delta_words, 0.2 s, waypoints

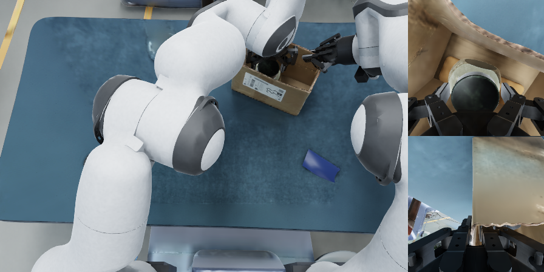R 296 896 604, -62 71 35, -49 0 -87, 10. L 181 937 591, 0 100 -1, 100 0 -6, 76. Camera 1041, -1 93 37, 100 1 0

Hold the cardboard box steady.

R right 0 open 35 L up 35 tipaway 1 open 1
